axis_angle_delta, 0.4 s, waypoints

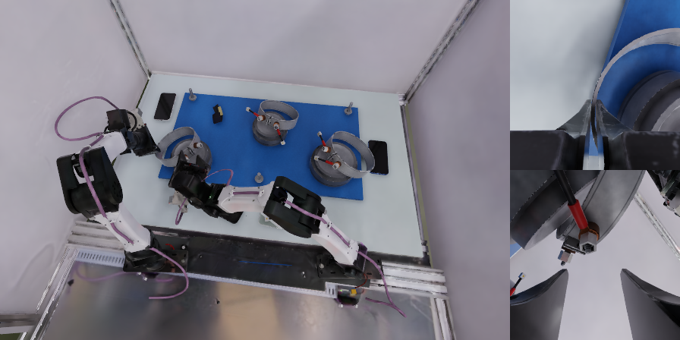R 315 219 135, 78 48 -39, -13 74 65, 58. L 396 372 56, 57 -13 -81, 23 -93 31, 5. Camera -149 -25 937, 47 3 -88, 3 -100 -1

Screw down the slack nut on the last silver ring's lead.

right position: -0.3 1.4 -2.4; rotation: 0.11 0.30 0.95 2.7; gripper: 5.8
left position: 0.0 0.0 0.0; rotation: -0.77 0.10 -0.63 0.1; gripper: 0.0
